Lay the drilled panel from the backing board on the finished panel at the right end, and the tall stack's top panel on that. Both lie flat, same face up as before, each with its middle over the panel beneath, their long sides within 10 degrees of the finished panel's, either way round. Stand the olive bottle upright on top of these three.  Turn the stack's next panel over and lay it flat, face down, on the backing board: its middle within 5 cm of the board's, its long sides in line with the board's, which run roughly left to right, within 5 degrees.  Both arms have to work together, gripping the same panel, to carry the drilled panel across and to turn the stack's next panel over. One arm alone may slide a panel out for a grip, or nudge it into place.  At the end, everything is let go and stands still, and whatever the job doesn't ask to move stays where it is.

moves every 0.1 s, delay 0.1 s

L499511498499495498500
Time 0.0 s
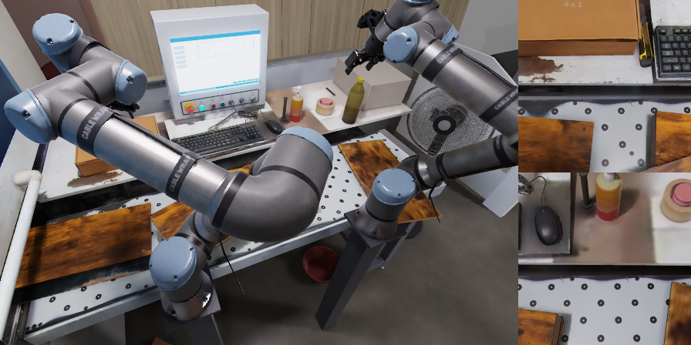C545 R586610488482588545593500538088 L396613413484588544593498537088

L498521496498490495500
L496546491497478490500
L495567487495468486500
L494588483494458483500
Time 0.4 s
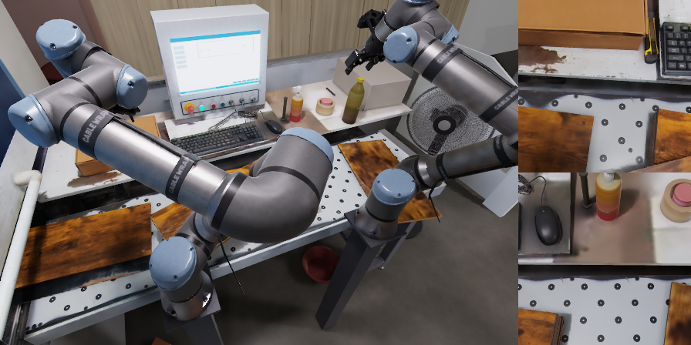C545 R586610488482588545593500538088 L395618412484589542589495545088

L493602480493451481500
L494610478492446480500
L495615477492444480500
L497618476492442480500
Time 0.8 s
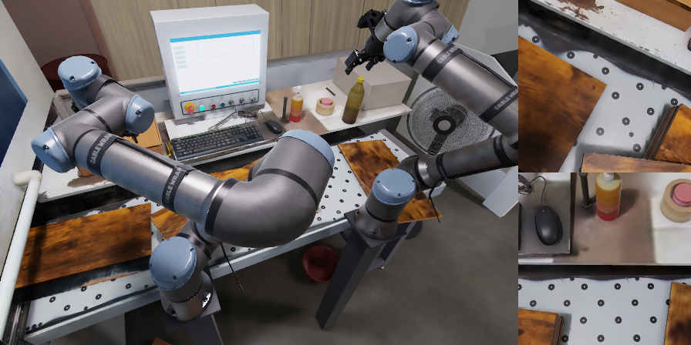C545 R586610488482588545593500538088 L394637408484593532569487571088

L499619475492441481500
L501619474492441482500
L503619473491440484500
L506618472491439485500
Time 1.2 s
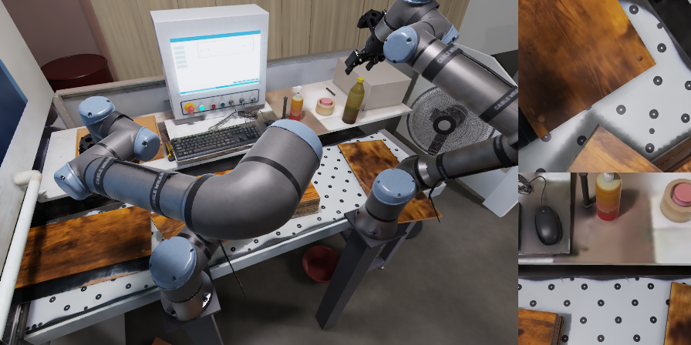C545 R586610488482588545593500538088 L393669402488598518519485597088

L508618471491439486500
L510609472492442488500
L511601473492445489500
L510579477494456492500
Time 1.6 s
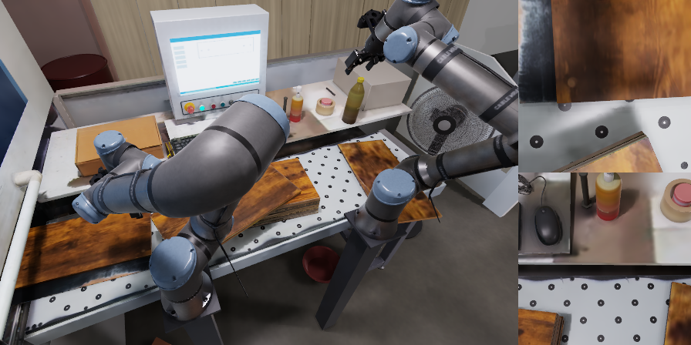C545 R586610488482588545593500538088 L394697396494600506468493595088

L509559482495467494500
L506538488497479496500
L504522493498488498500
L502512496499493499500
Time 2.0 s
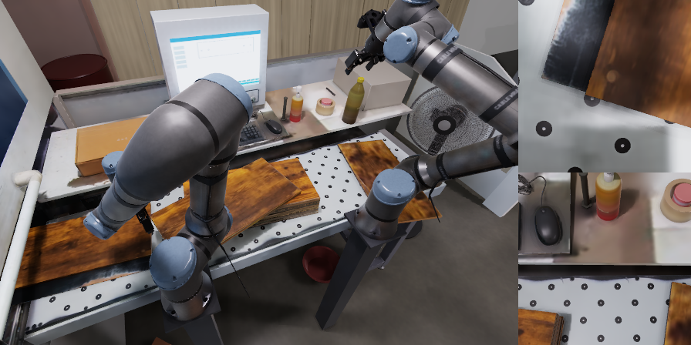C545 R586610488482588545593500538088 L396712391499600501441499581088

L501506498500497499500
L501503499
hold
hold
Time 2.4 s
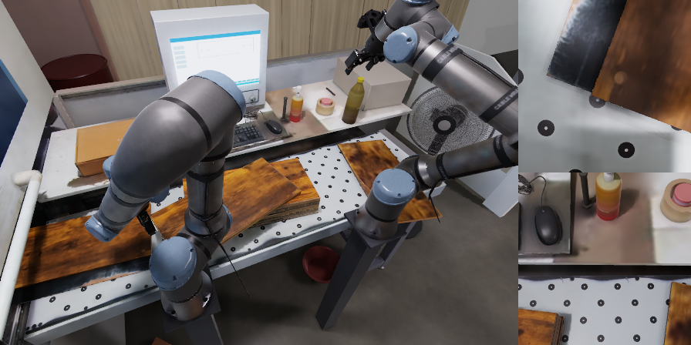C545 R586610488482588545593500538088 L396714390500600500438500578088

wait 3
L499504500
L499508500
L499518500
L499526500
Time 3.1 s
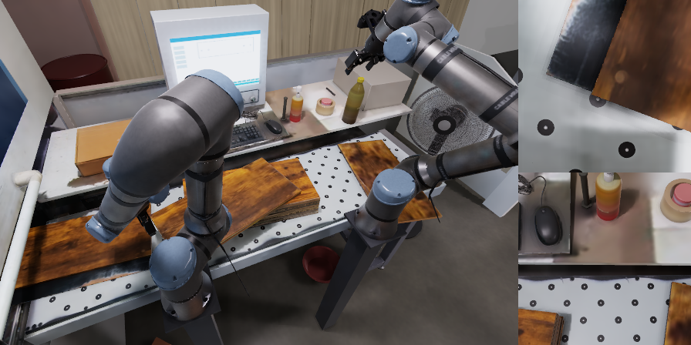C545 R586610488482588545593500538088 L396715390500600501438500578088

L502528502
L504527504499501500500
L512520512499502500500
L520514520499503500500
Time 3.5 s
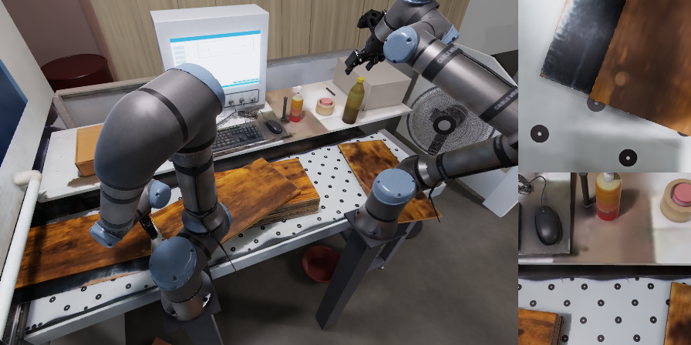C545 R586610488482588545593500538088 L396722391500600500438500578088

L531508532500506501500
L539504543500508501500
L546502552500510500500
L550501558500512500500
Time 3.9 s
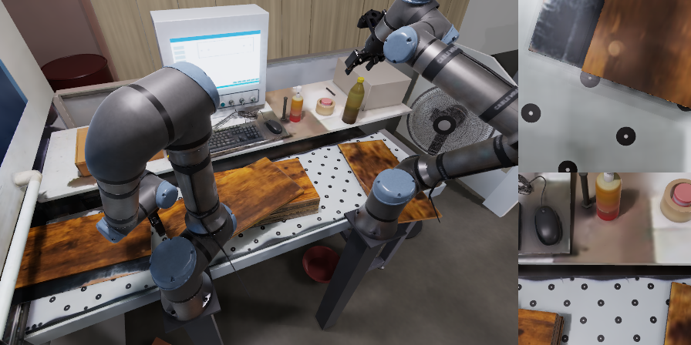C545 R586610488482588545593500538088 L401724396500600500440500580088

L553500561500512500500
L555500562500513500500
L556500562500513500500
L557500562500513500500
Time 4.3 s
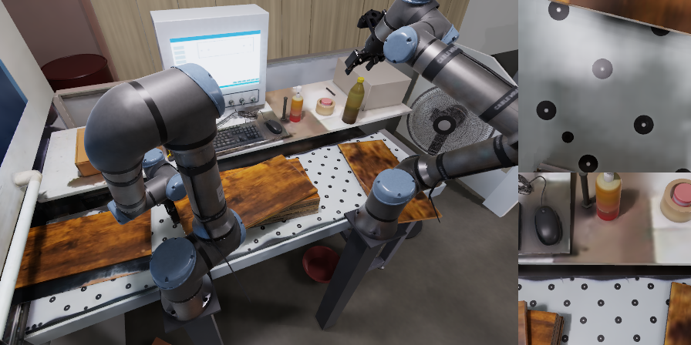C545 R586610488482588545593500538088 L415724412500600500449500586088

L553500558500512500500
R499501500 L550500553500511500500
R492509500498500500500 L540497543500508500500
R484518501496500499500 L532495534500507500500
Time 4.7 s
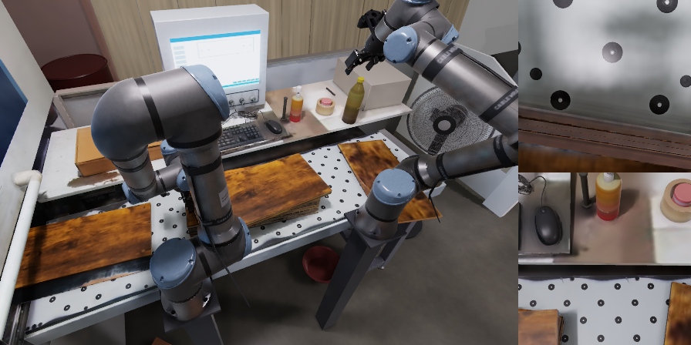C545 R586611488482588544593500538088 L427724425500600500458500591088

R467537501492499498500 L516487523500506500500
R452553502488499497500 L502480515501507500500
R439568501485498496500 L476480509501513502500
R429578501483499496500 L454480506502519503500
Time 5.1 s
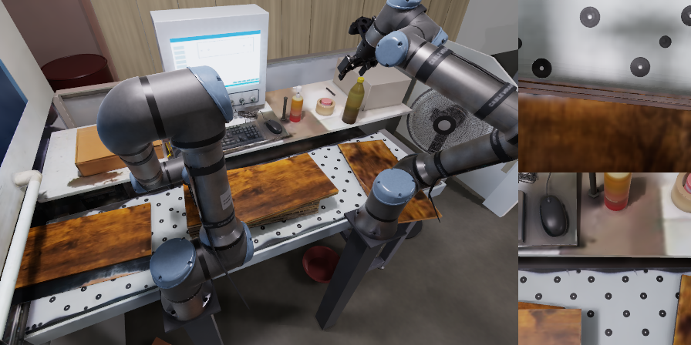C545 R580618489483590539592501538088 L432722432500600500464500593088

R424584499483499495500 L428492505503528505500
R421588498484499495500 L408503504503535506500
R420589496485500494500 L395512504504541507500
R420590494486500494500 L387518503504544508500
